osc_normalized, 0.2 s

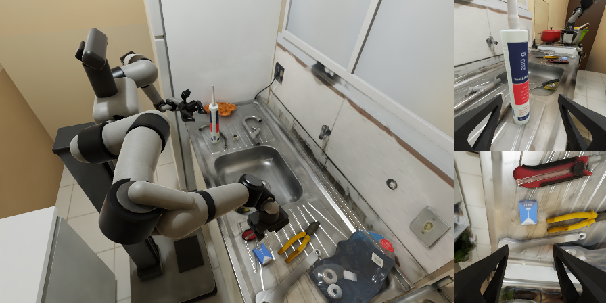R 354 -366 149, 3 -12 -99, 98 18 1, 61. L 295 325 140, 50 -87 -1, -87 -50 0, 79. Camera 127 -670 854, 22 68 -70, 95 -30 0

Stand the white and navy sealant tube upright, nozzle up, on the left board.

[0.000, 0.000, 0.000, 0.000, 0.000, 0.000, -0.38, 0.001, -0.002, 0.001, 0.000, 0.000, 0.000, -0.78]
